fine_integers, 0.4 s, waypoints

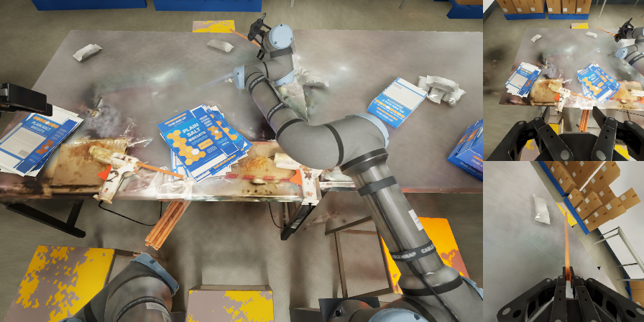R 1074 -137 83, 77 8 -63, 56 -57 61, 11. L 380 372 421, 49 0 -87, 1 -100 0, 88. Camera 77 -4 744, 51 -2 -86, -2 -100 1
107354,-13739,8336,22562,12362,11211,1099,37980,37182,42056,30394,94,7870,8759

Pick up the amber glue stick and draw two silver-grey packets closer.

107126,-9736,8131,22601,11619,11477,38,37981,37182,42058,30394,93,7870,8760
